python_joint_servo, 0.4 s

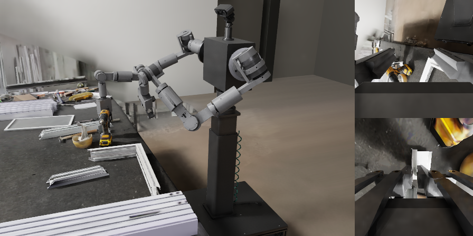R joints 156 -73 -90 -30 17 97 -117, 721 -351 56, -2 2 -100, 85 53 -1, 9. L joints 32 91 -73 -83 -65 99 104, 529 27 282, -18 -69 -70, -25 72 -65, 74. Torso joints 104. Base. Camera 883 1703 864, -28 -90 -34, -95 30 0
right.servo_j([2.717, -1.281, -1.575, -0.522, 0.293, 1.689, -2.047])
right.gripper.move(0.009)
left.servo_j([0.563, 1.589, -1.276, -1.448, -1.137, 1.733, 1.807])
left.gripper.move(0.074)
torso.move(0.104)
base.move(0.000, 0.000, 0.000)

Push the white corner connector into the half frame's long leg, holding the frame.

right.servo_j([2.646, -1.274, -1.565, -0.702, 0.312, 1.797, -2.012])
right.gripper.move(0.000)
